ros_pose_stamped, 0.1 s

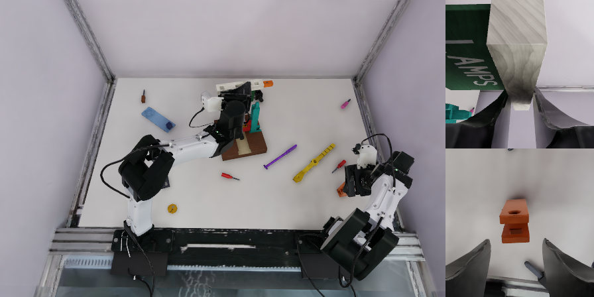R 174 -406 94, 50 8 -87, 17 -99 1, 55. L 452 -34 276, 100 -3 -4, 4 -5 100, 20. Camera -185 27 990, 49 1 -87, 1 -100 -1
right_pose: {position: {x: 0.1735, y: -0.4058, z: 0.0944}, orientation: {x: -0.962, y: -0.082, z: -0.259, w: 0.019}}
right_gripper: {position: 0.0550}
left_pose: {position: {x: 0.4520, y: -0.0343, z: 0.2757}, orientation: {x: 0.531, y: 0.488, z: 0.494, w: 0.486}}
left_gripper: {position: 0.0199}

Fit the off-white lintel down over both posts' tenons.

right_pose: {position: {x: 0.1735, y: -0.4058, z: 0.0945}, orientation: {x: -0.962, y: -0.082, z: -0.259, w: 0.019}}
right_gripper: {position: 0.0554}
left_pose: {position: {x: 0.4424, y: -0.0433, z: 0.2755}, orientation: {x: 0.501, y: 0.493, z: 0.486, w: 0.520}}
left_gripper: {position: 0.0005}
